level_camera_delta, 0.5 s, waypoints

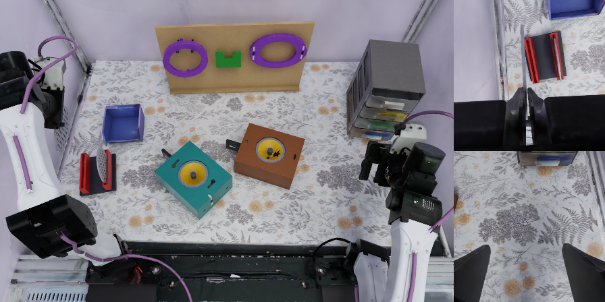R 376 770 397, 12 56 82, 99 1 -14, 79. L -433 690 480, -16 83 54, 98 19 0, 3. Camera 972, -1 87 50, 100 2 0

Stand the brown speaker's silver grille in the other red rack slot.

R500500500500500500501 L471625484489480478497
